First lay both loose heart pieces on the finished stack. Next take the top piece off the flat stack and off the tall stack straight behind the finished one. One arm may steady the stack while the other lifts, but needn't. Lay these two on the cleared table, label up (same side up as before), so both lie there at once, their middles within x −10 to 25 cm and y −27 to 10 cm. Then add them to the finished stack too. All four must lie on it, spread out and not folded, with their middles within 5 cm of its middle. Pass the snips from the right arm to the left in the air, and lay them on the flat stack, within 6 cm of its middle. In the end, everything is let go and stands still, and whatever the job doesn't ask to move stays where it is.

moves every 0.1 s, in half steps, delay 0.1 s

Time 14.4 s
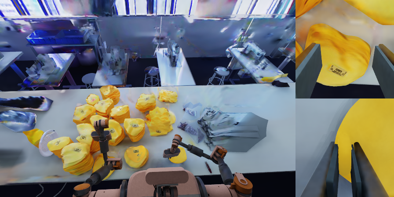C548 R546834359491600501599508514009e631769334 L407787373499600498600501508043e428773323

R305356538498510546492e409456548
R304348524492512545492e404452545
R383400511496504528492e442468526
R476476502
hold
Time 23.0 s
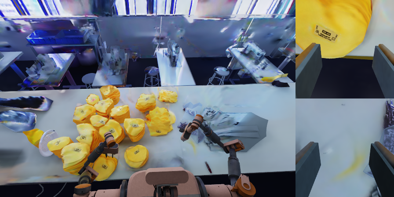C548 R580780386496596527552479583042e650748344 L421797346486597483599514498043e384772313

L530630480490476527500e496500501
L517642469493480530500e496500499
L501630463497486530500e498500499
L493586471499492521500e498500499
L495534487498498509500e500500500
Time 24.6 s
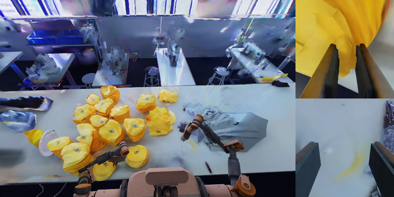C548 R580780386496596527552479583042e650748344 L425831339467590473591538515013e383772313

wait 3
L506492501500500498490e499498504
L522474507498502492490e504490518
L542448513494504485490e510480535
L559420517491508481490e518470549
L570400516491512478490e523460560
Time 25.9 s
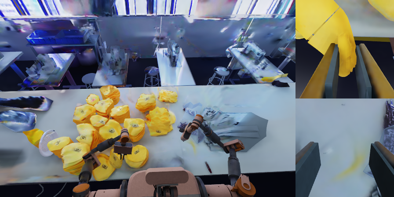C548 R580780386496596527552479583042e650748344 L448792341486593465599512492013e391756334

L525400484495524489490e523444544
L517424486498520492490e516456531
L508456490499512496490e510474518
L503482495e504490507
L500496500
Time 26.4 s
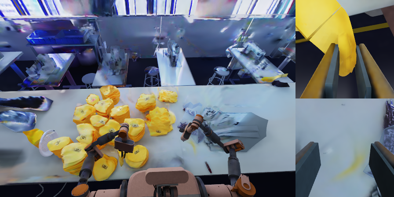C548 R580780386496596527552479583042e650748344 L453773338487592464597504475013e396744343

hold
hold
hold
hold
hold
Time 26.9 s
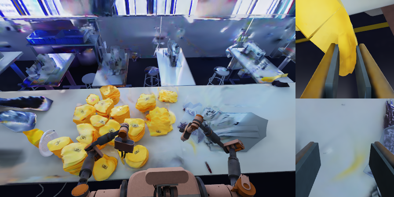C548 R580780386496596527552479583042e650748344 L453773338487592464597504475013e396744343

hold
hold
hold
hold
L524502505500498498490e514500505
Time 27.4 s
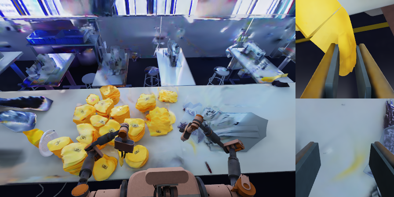C548 R580780386496596527552479583042e650748344 L453773338487592464597504475013e397744343

L588510514496488493490e553498516
L657516522495478489490e597492526
L701518524498474490490e628484529
L708516521498474492490e637476523
L682514514501478494490e623474514
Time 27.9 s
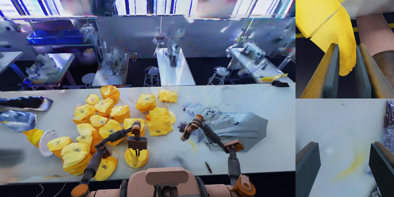C548 R580780386496596527552479583042e650748344 L486776342500592461600496491013e415743347

L612508506501486496490e577482504
L548502501e533492500
L510500500
hold
hold
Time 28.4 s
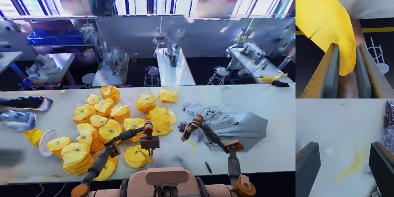C548 R580780386496596527552479583042e650748344 L507778344506592461600493500013e430739349

hold
hold
hold
L508506500500500498490e501504498
L531524501498498490490e504516493
L558546501496494482490e508532484
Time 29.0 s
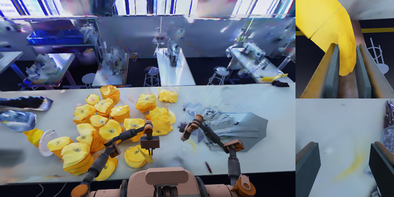C548 R580780386496596527552479583042e650748344 L508778344508592461600492501013e431741348

L581566501496492474490e512548474
L597582504497492470490e517558467
L610596503498490466490e521566458
L614604506500488465490e521572452
L609608509504486466490e522570445
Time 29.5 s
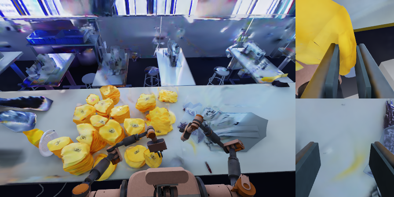C548 R580780386496596527552479583042e650748344 L532798346535586462594466507013e434753341

L602612507509486467490e523570441
L591608503512488471490e521564440
L578600500512490474490e521556442
L565588495513492478490e520548446
L550572494512494483490e516538453
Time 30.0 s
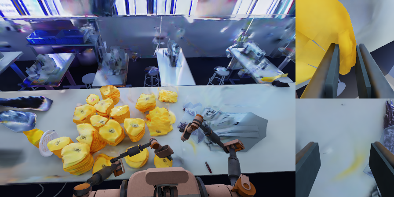C548 R580780386496596527552479583042e650748344 L556825348560576475579440510013e439769327

L533554492509496488490e512528464
L519532495504496493490e507516478
L505514497e504506491
L500506498
L498504499
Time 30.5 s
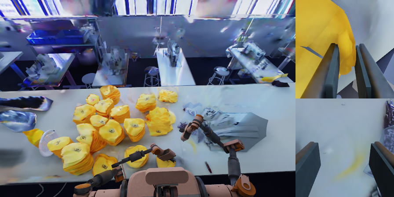C548 R580780386496596527552479583042e650748344 L564833348568571481573432509013e442775320

L496504499
L496504499
L498504499
L498504499
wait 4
L500500500500500502530
L500500500500500502530
L500496500500500500517e513514478
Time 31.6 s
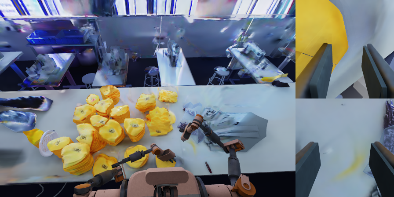C548 R580780386496596527552479583042e650748344 L563834347567572481574433509025e442775320

L500494500e516516472
L502482501
L504470501
L504476501
L502476501e506504490
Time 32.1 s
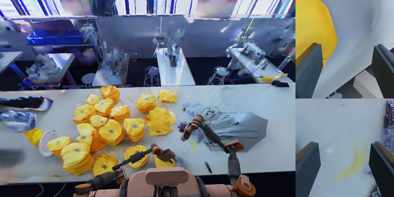C548 R580780386496596527552479583042e650748344 L563831347566572480574434509042e444777317

L502472501e508504490
L504470501
L504482499
L504492499
L504496501
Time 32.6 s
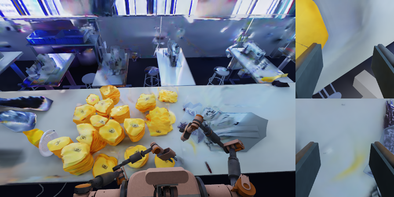C548 R580780386496596527552479583042e650748344 L563827347566572481575434509042e444777316

L502496501
L502496501
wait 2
L495496503e496500501
L473490517499498502500e487500507
L446478533496496507500e474498512
L415468551497492513500e461494519
L388456564498490517500e448492525
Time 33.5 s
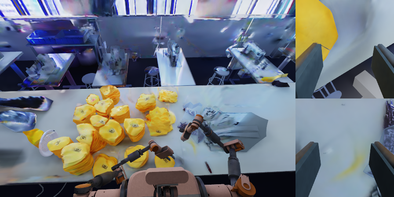C548 R580780386496596527552479583042e650748344 L555824351564574481577437512042e440777318

L363444572498488519500e440490526
L340432579499484521500e433486528
L321420579502482524500e427482530
L306410575502480526500e423476531
L290400566506476527500e418472528
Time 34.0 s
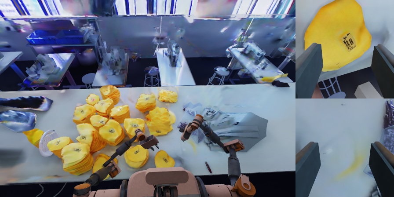C548 R580780386496596527552479583042e650748344 L515807369550586487585454524042e424773324

L284396553509472529500e417470524
L283390539511472528500e419466523
L290392525511470528500e425464520
L303396510513470528500e430464517
L322404497514472525500e437466511
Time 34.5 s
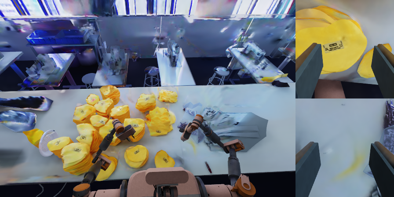C548 R580780386496596527552479583042e650748344 L460780379527596503586475545042e405765330

L347418487511472522500e446470507
L377434484510476518500e456474504
L412452484509484512500e467482502
L448470490506490507500e482488500
L479488497e494494501
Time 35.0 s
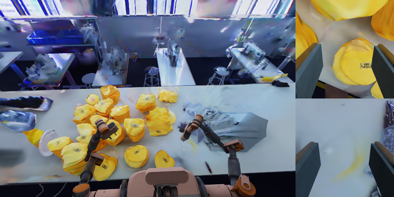C548 R580780386496596527552479583042e650748344 L428763376509598516578484560042e393759332

L496498499
hold
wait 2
R490500502500498502500e494502501
R460498514503488503500e477504507
R422496527508476506500e453506517
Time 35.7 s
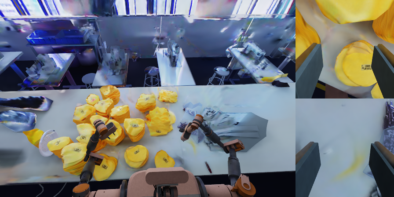C548 R578779387495596527551479584042e648748345 L426762375508598516578484561042e392758332

R383492536512464509500e431508522
R353490541516456508500e411508525
R330486538518450508500e394508523
R312482530523446509500e383508519
R306476521527446508500e380506512
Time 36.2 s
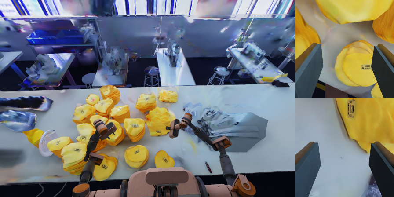C548 R544776396476591535517469593042e628750349 L426762375508598516578484561042e392758332

R305474509528446506500e378502504
R308472498528446504500e378500496
R323470489529452501500e387498490
R341470480527458502500e400496485
R371476477523464501500e420496484
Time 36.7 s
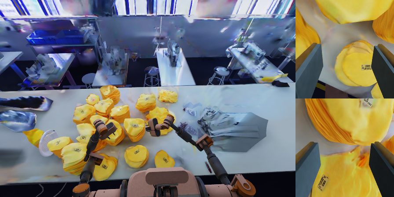C548 R496769398455579541475445580042e600750350 L426762375508598516578484561042e392758332

R404482477519474502500e441496485
R445490486511486502500e467498491
R478496493504496499500e485498495
R496500499
hold
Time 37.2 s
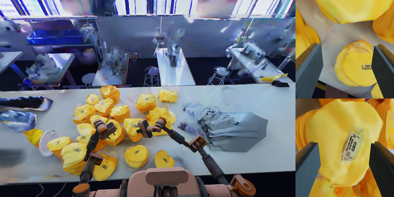C548 R479766394448574542463436567042e588749347 L426762375508598516578484561042e392758332

hold
hold
R499522506504502499500e501508496
R501572520513510493500e503524485
R503622528523516486500e502540475
R503642520531512484500e502550467
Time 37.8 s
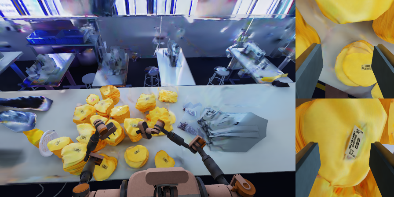C548 R479775398453573550465433565042e588752345 L426762375508598516578484561042e392758332

R501630506532506486500e504548466
R501586496522500491500e503532477
R499536494509498496500e502514489
R500510498
hold
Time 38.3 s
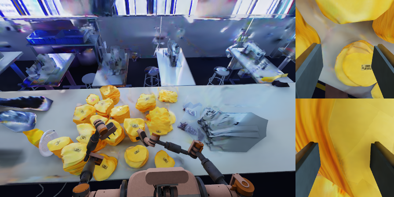C548 R479796400460565565462424553042e589760340 L426762375508598516578484561042e392758332

hold
hold
hold
hold
hold
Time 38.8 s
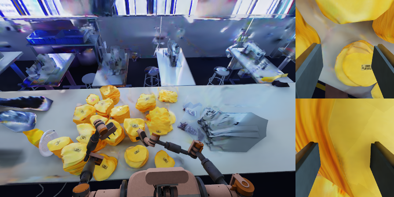C548 R479796400460565565462424553042e589760340 L426762375508598516578484561042e392758332

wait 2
R502502500500500500460
R502502500500500500460
R501506496498500499477
R501506498500500498484
R501504498500500498484
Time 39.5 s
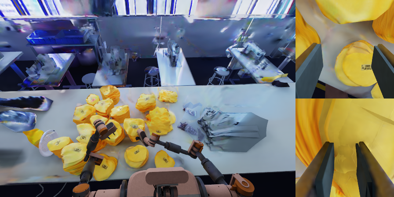C548 R478795400460564565462423552017e589760340 L426762375508598516578484561042e392758332

R501504498498500500484
R501504498
R501504498
R500504498
R500504498
R501504498
R502504500
hold
R501504498
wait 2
R504500499496504499490e496498501
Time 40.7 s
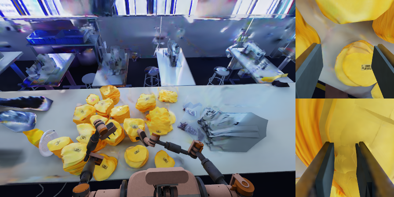C548 R478795400459564565462424552017e589760340 L426762375508598516578484561042e392758332

R514494497488510501490e495494503
R528488489476518504490e493488506
R539478481464526504490e490482511
R544468467456528504490e486476511
R543456455451526503490e487474513
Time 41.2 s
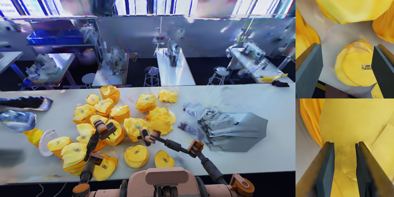C548 R486794396468577555472437573017e587758341 L426762375508598516578484561042e392758332

R541444439450522504490e485472514
R537438432453518503490e487474513
R537438432457514502490e489474513
R532440437463508501493e490478511
R528450452473504498500e492482508
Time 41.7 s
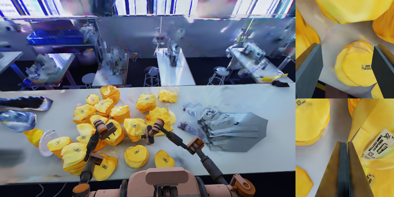C548 R497781379475594522488474596000e584752344 L426762375508598516578484561042e392758332

R516468472484502500500e495488505
R504486489494500501500e499496502
R500496500
hold
hold
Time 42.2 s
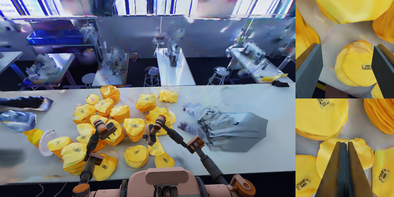C548 R499776374475596513489484598000e583749345 L426762375508598516578484561042e392758332

hold
hold
hold
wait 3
R500500500500500500540
R500500500500500500540
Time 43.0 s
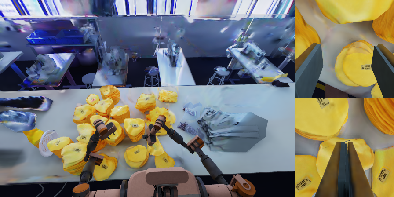C548 R499775374475596513489484598008e583749345 L426762375508598516578484561042e392758332

R500500500500500500526
hold
hold
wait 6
R500502500500498500500e500500500
R500508500503490497500e500500500
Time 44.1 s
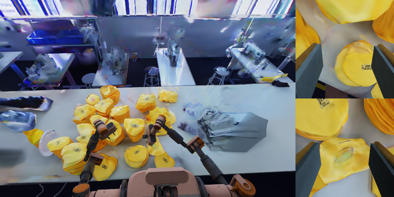C548 R499775374475596513489484598041e583749345 L426762375508598516578484561042e392758332

R500516502509480494500e502500501
R503524505514472490500e504502501
R504532507515464486500e506502501
R504538507517458484500e506502501
R506544507518454481500e509504502
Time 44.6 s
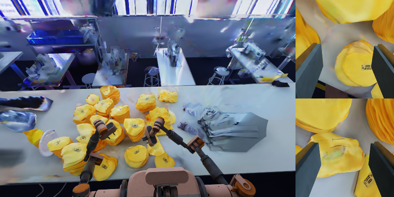C548 R499781374479596517463476590041e584750345 L426762375508598516578484561042e392758332

R508546508520450481500e511504502
R511548510520446479500e513506501
R512550509519444477500e511504502
R512550507517446475500e511504502
R512548507515448476500e509502502
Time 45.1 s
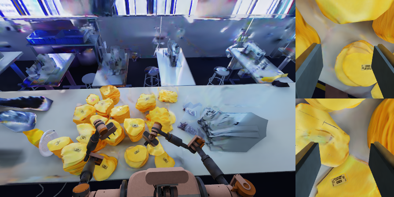C548 R501792377486596526421474555041e587751346 L426762375508598516578484561042e392758332

R514546509515450476500e511504502
R514542509513456478500e511504502
R514536505510462481500e509502502
R511530504508468484500e507502503
R509522504505476488500e504502501
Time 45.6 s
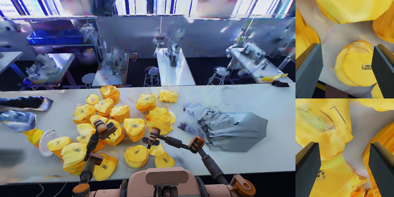C548 R504802378493594532402486517041e589751346 L426762375508598516578484561042e392758332

R505514503503486493500e502500500
R502506501e500500500
hold
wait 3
R495514505498498499500e495504497
R481550517494492499500e486514485
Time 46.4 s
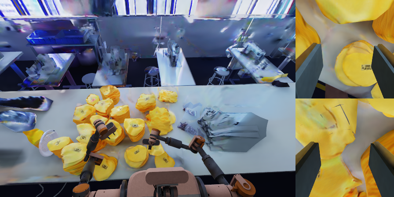C548 R505805379494594534400492505041e589752346 L426762375508598516578484561042e392758332

R474590529489486498500e478526474
R477614532489484498500e472530468
R488614528491486498500e474528469
R497580515495492497500e482520477
R499534504e491508490
